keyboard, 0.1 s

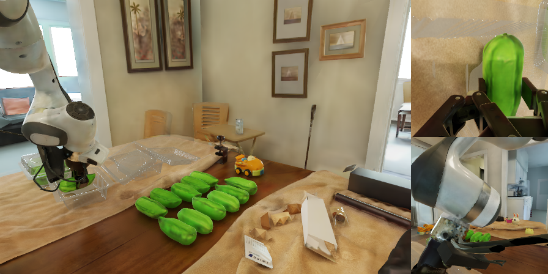R -465 388 847, -37 81 45, -53 -59 61, 46. Camera 435, 0 27 96, 100 2 0

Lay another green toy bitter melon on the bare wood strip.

> d4 r9 s6 x40
